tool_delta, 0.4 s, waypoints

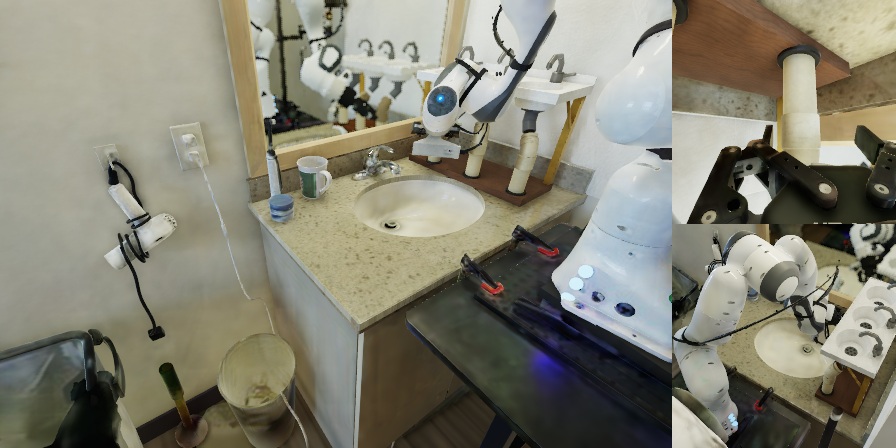R 331 363 1094, 23 52 82, -96 -1 28, 88. Camera 489, -1 55 84, 100 1 0

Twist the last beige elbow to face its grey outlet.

R521567379524498513499
